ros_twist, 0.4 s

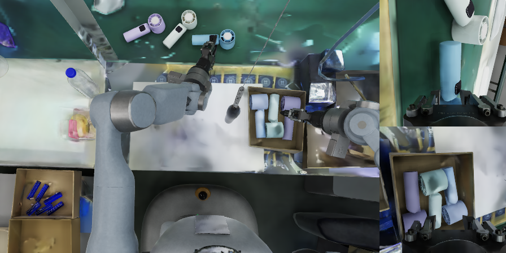R 417 -254 147, 25 40 -88, 9 90 43, 45. L 695 -27 37, 82 -31 -48, 52 8 85, 34. Camera 208 42 1285, 14 1 -99, 3 -100 -1

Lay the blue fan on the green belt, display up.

right_twist: {linear: {x: 0.000, y: 0.000, z: 0.000}, angular: {x: 0.00, y: 0.00, z: 0.00}}
right_gripper: {position: 0.045}
left_twist: {linear: {x: 0.001, y: 0.000, z: -0.007}, angular: {x: 0.00, y: 0.01, z: 0.00}}
left_gripper: {position: 0.046}
